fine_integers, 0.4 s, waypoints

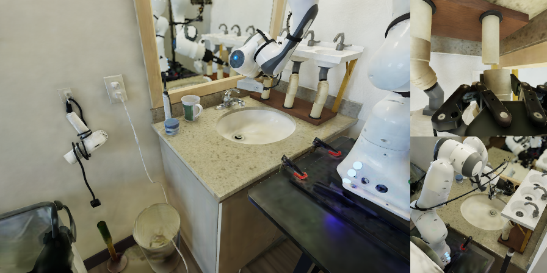R 628 -153 177, 38 -84 -40, 91 42 -1, 49. Camera -159 633 489, 74 -40 -55, -48 -88 -1
62788,-15272,17701,10998,17379,-7417,4897

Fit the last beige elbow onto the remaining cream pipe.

62919,-17609,17917,11408,15883,-7824,848
